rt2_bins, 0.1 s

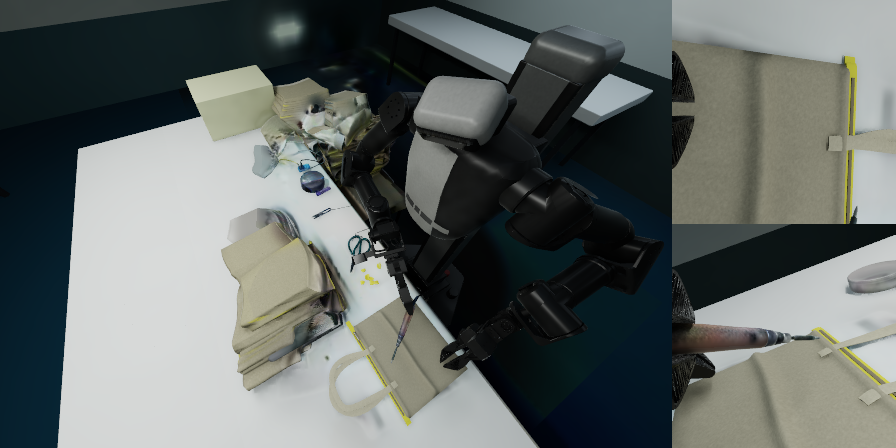R 244 201 149, 18 88 -44, -36 -36 -86, 22. L 208 370 42, 57 3 -82, 5 -100 0, 8. Camera 557 292 932, -29 -51 -81, -87 49 0

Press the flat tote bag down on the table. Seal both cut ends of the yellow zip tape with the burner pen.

0 121 109 131 123 124 127 255 125 128 133 129 129 128 176
